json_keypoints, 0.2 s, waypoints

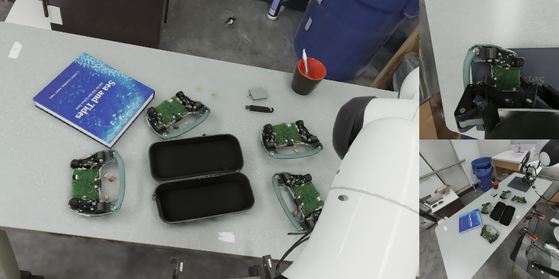R 409 -623 33, -8 -15 -99, 11 98 -16, 82. Camera 10 199 888, 52 -23 -82, -13 -97 18
{"arm": {"points": [418.6, -604.5, 150.9, 403.3, -672.4, 40.8, 414.8, -572.7, 24.6]}}

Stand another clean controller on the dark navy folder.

{"arm": {"points": [418.4, -603.7, 153.5, 402.9, -671.5, 43.2, 414.2, -571.5, 27.2]}}
